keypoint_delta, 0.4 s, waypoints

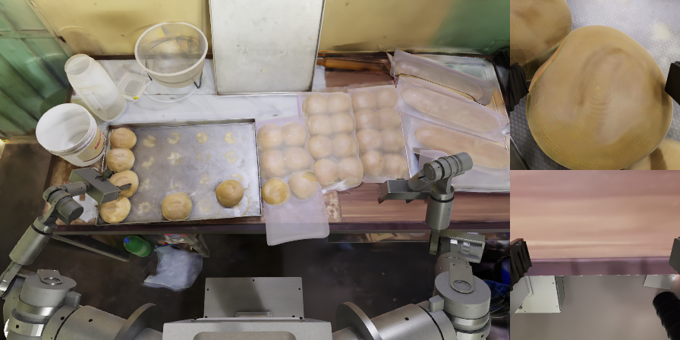R 513 1196 373, 1 100 2, 100 -1 1, 96. L -554 1259 480, 33 82 47, 82 0 -57, 90. Camera 1317, 0 92 38, 100 0 0

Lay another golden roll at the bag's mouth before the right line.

L501514499483502511515501488
